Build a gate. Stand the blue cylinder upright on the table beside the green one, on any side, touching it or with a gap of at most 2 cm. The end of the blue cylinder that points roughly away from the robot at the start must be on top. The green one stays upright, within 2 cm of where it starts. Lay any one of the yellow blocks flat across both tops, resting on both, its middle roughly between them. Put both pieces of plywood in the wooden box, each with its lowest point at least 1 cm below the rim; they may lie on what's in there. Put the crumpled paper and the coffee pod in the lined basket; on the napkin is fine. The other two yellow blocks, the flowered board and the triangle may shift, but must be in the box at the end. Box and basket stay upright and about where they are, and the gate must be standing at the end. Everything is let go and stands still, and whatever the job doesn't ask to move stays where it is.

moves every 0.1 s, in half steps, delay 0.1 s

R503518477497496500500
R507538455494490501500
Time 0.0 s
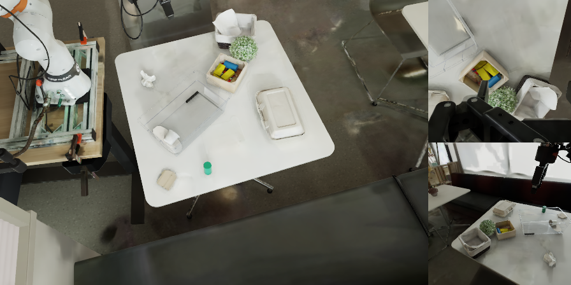C563 R452703484512599512468492595087e327616457

R507556432492486501494
R508564418490484500494
R509568413490482500500
R507552432490484500500
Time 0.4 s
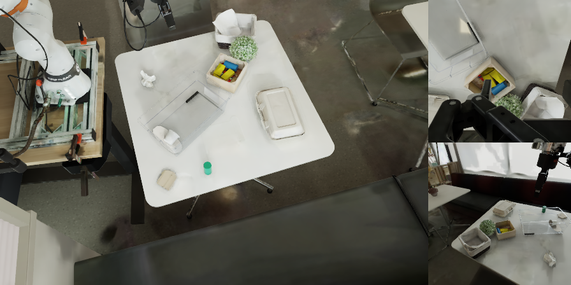C563 R452712474510599510463495593081e330616457

R504550432490484500500
R505552431490484500500
R504558422488482499500
R504548432491484498500
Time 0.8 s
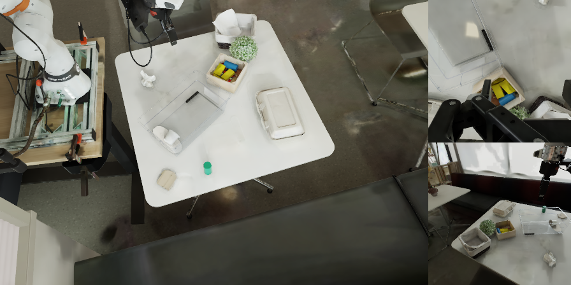C563 R452719465508599506457498590081e333615457

R504550430491484498493
R503552427491484498493
R504558420488482499495
R504550432490484500500
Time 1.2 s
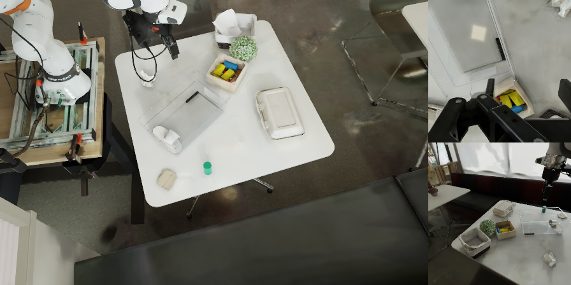C563 R452727456508600503451501587074e337615456

R503552431490484500487
R502554428490484500487
R501558420490482500490
R500550432492484501500
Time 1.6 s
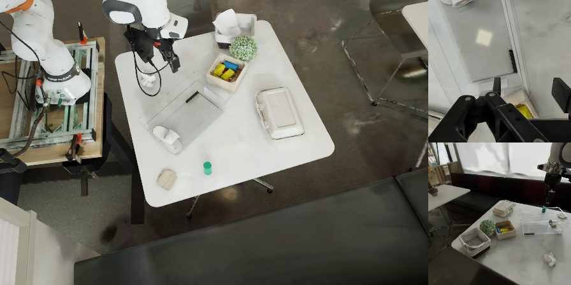C563 R451735446507600500445504584061e342614456

R500550432492484501500
R501552427492482501500
R500558422489482501500
R500550432492484501500
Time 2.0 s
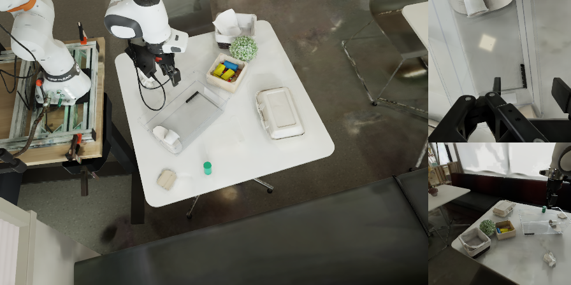C563 R451742438506600498440505580061e348615456

R498554430490484503500
R499556429490482503500
R500562422489480501500
R503552431490482503500
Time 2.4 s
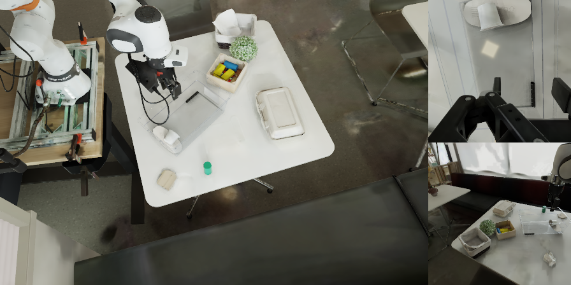C563 R450751428504600494434507575061e356615455

R503556431489480501500
R504560432488478503500
R505566425486476505500
R506556436488480503500
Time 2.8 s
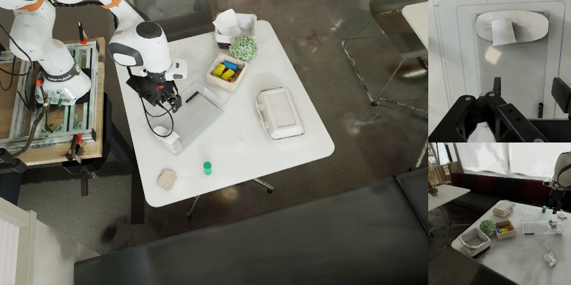C563 R448760420503599490428509569061e364617454

R509562436489484504500
R511562440490486503500
R511560443493486502500
R512556451493488502500
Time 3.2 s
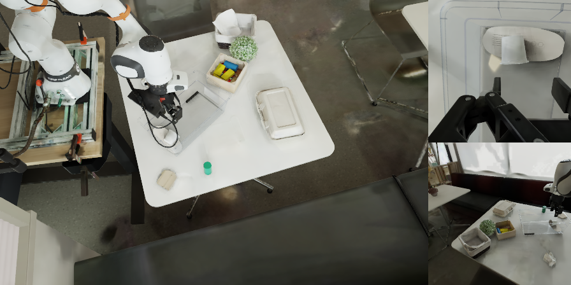C563 R447769413502599487423510563061e374620453

R512550461494490501500
R515540474496492499500
R513532483497494500500
R510526487498494499500
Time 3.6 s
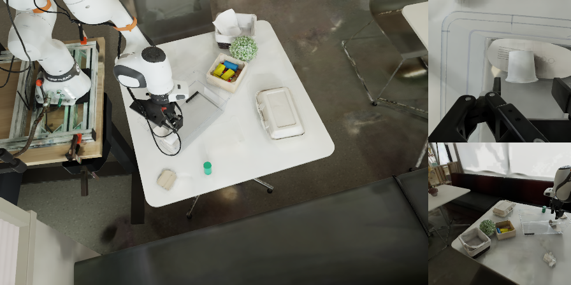C563 R447775409501599484421510561061e381624452

R510518490
R509514492
R508510493498496499500
R501506496
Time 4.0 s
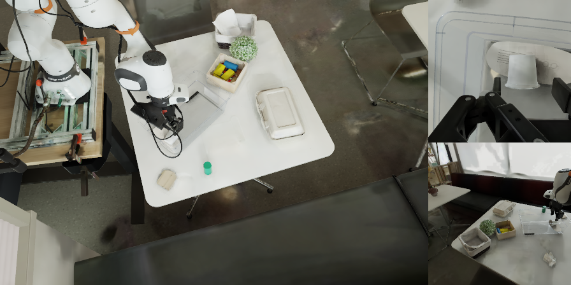C563 R446778408501599484420510559061e384625452

R497502498
R494500498
R496498499
R497498498
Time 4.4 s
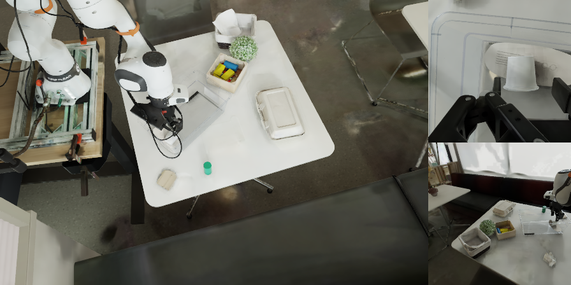C563 R446779408500599484420510559061e384626452

R498496496
R501496496
R501496496
R501496496
R500496497
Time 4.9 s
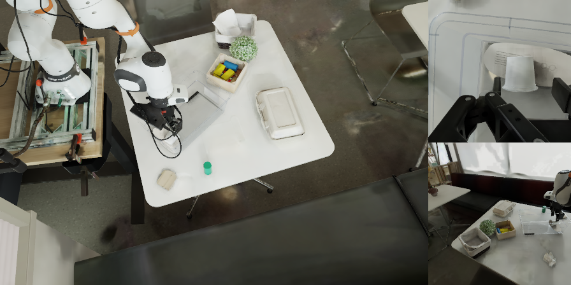C563 R446779408501599484420510559061e384626452

R498496499
hold
R500496503
R500496503
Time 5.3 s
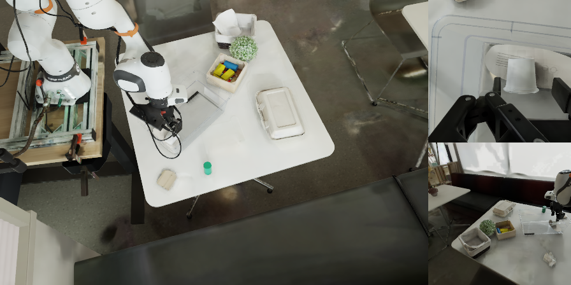C563 R445779408501599483419511558061e384626452

R500496503
R499496502
hold
hold
hold
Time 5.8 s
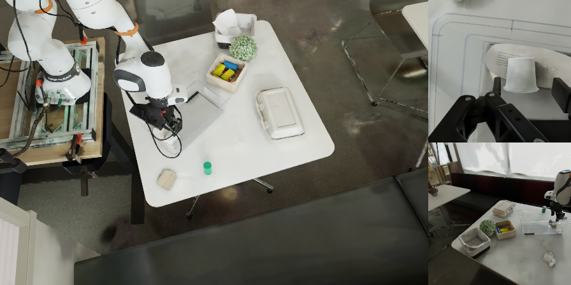C563 R445779408502599483419511558061e384625452

hold
hold
hold
hold
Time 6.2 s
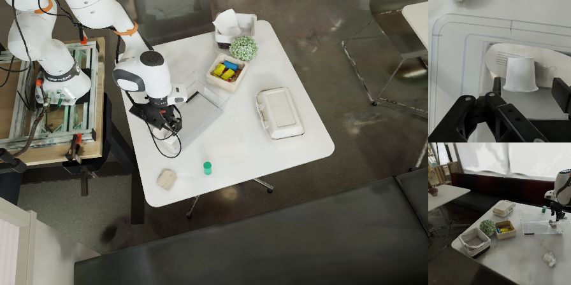C563 R445779408502599483419511558061e384625452

hold
R506520495503496500500
R510538490505492496500
R511540489505492496500
R511552486504496498500
R511554489
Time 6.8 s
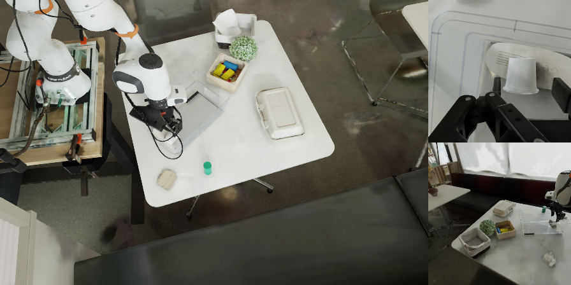C563 R445781407503599485417511554061e385627450

R516552492
R519550492
R519544492
R517538491
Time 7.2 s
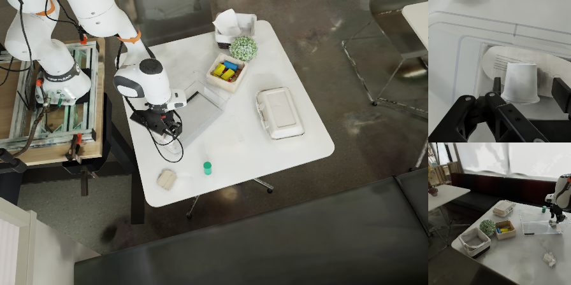C563 R445786407503599485416511554061e389629449

R515534491
R513532493
R508528496
R504524498
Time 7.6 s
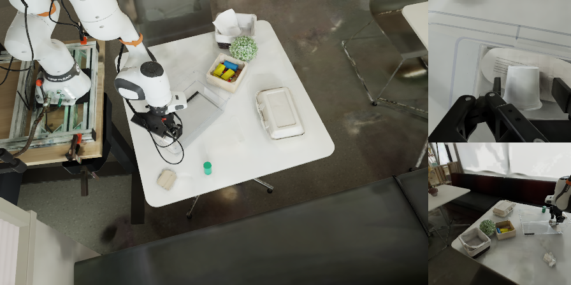C563 R445788406503599485416511554061e391631448

R504520498
R506518499
R506516499
R506516499
R506516499
R506516499502502497460
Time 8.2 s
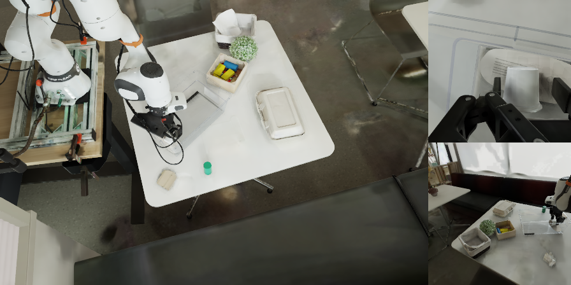C563 R445789406503599485417511554061e391631448

R504516498501502498460
R504512498501502498460
R504508498500500500460
R504504498500500500462
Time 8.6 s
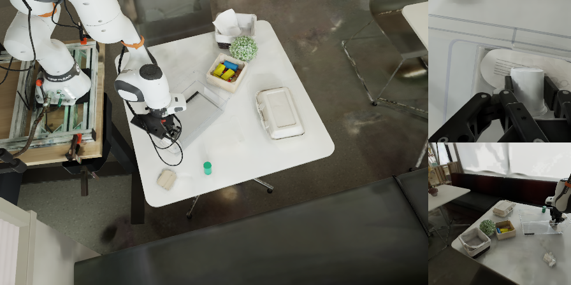C563 R445790406504599486417511555038e392632447

R504504498500500500462
R504504498500500500462
R503504500
hold
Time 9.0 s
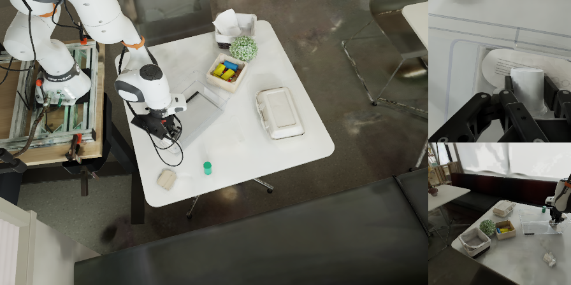C563 R445790406504599486417511555038e393632447

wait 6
R489472507
R482444514
R476400527
R469358540503502502490
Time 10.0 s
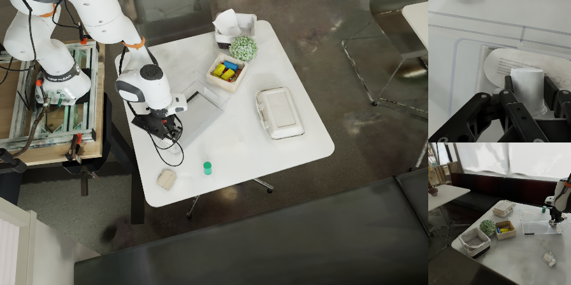C563 R445789406504599485417512554038e390630448

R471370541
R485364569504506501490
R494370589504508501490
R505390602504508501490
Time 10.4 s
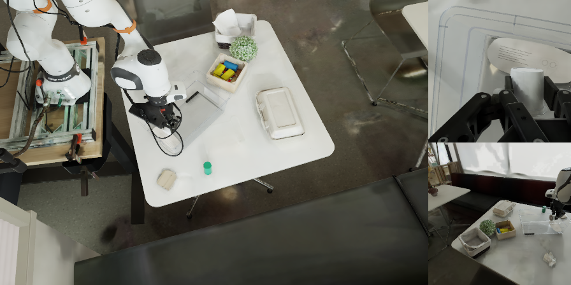C563 R447773412504599486417511555036e378623452

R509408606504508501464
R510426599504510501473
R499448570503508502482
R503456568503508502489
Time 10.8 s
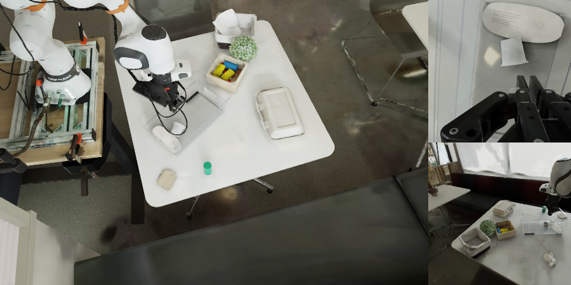C563 R452763426504599488418510556000e369619455

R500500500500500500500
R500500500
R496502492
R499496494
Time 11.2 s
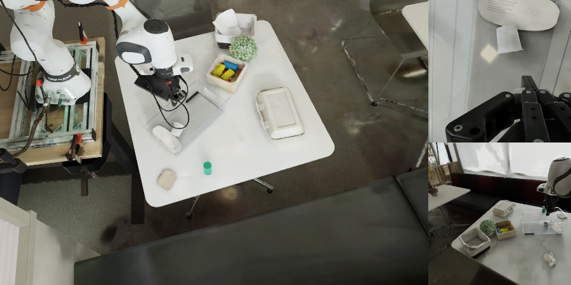C563 R452764429504599488418510556000e369618456

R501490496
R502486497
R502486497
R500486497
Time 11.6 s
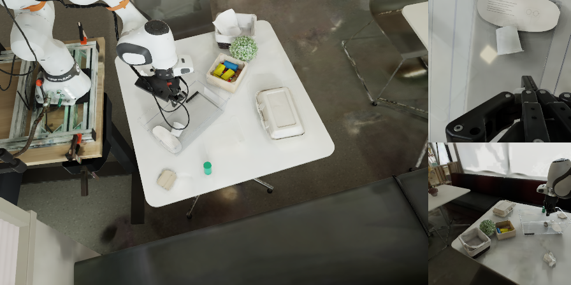C563 R452764428504599488418510556000e370619456

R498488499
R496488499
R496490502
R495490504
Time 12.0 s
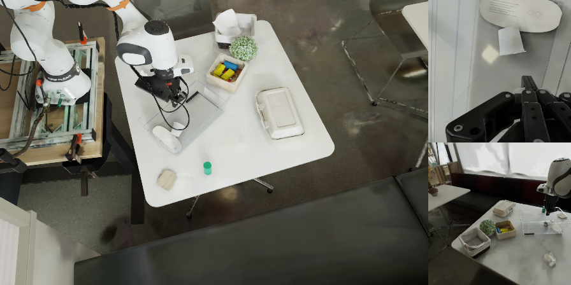C563 R453763427505599488418511557000e369619456

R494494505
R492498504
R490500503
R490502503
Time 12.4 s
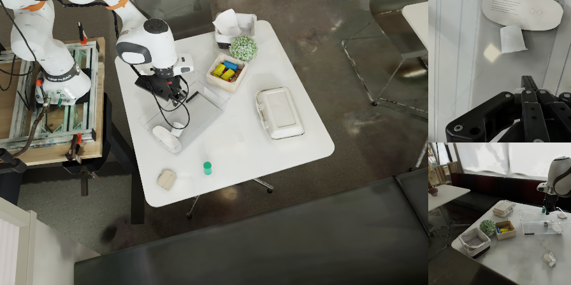C563 R453762428505599488418511556000e368618456

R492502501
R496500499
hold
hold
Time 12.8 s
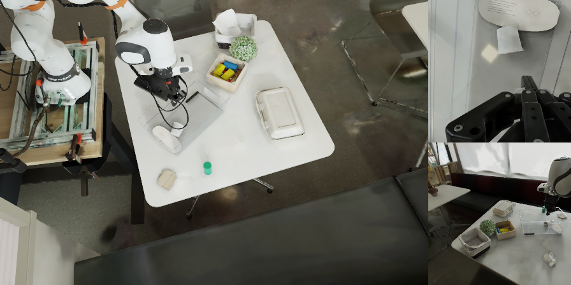C563 R452763428505599488418510557000e368618456

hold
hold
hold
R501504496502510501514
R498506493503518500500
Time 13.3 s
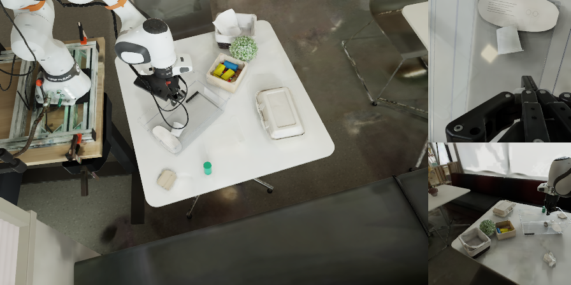C563 R452763428504599488418510557003e368618456

R499510489506534499509
R499514489508548499500
R499520489511556499505
R501522486511560499508
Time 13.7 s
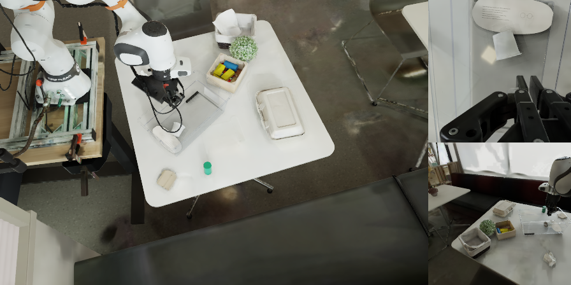C563 R450763427503600491428508569014e368618456

R503526482511562499513
R507528481510562500508
R512528479510562500513
R513530477510562500508
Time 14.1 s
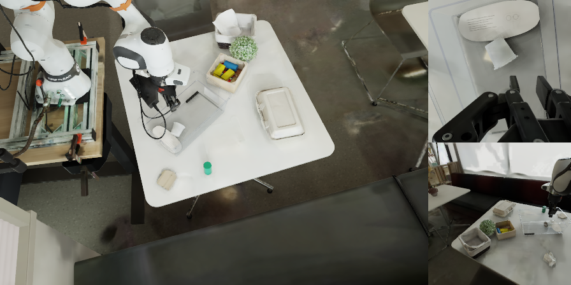C563 R449765425502600496449505586029e370619455

R513530477509562502513
R513530477509562502508
R513530477509562502513
R513530477510562500507
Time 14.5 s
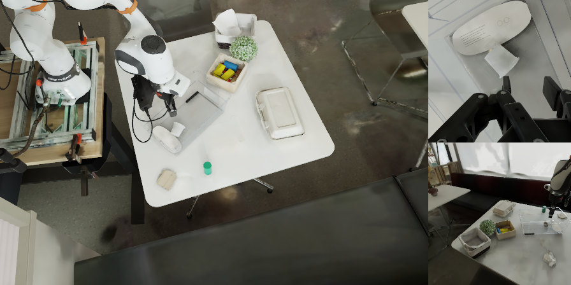C563 R449767423502600500475500597045e373620455

R513530477510562500518
R512532479510562500512
R512530481509556502510
R513528483507550501500
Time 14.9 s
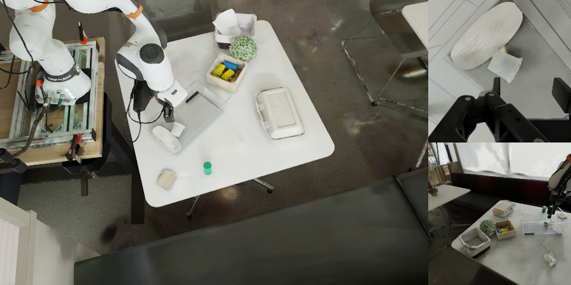C563 R449769421503600505501495600063e375621454

R516532479506544502500
R517538478503540502500
R519550472502544504500
R522562469502548504500
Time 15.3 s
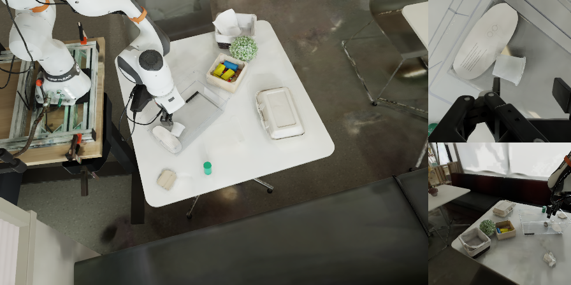C563 R449772419503600507518493598063e379623454

R522564472502546504500
R521562473500540503500
R522564479499530502500
R521566483497522500500
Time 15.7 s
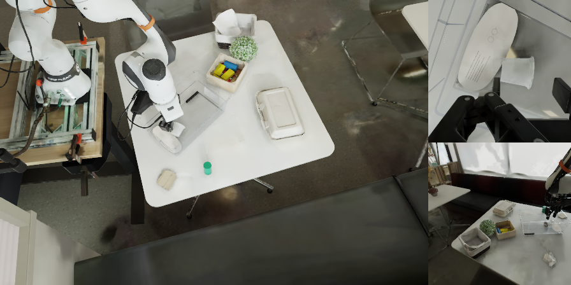C563 R450778416502600508534492594063e385626453

R519568485496516499500
R518568486497512498500
R515562487497510498500
R513554487497508498500
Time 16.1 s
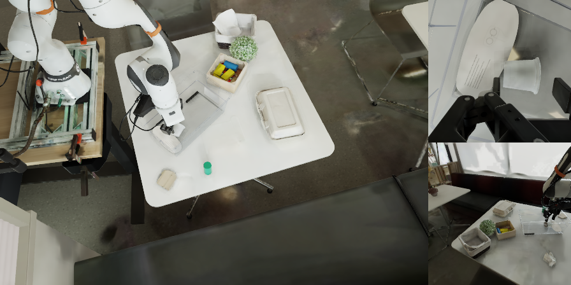C563 R451784417502600508538492592063e390629453

R513548487497506498500
R513540487497506498500
R511536489498506496500
R511534489498506496500
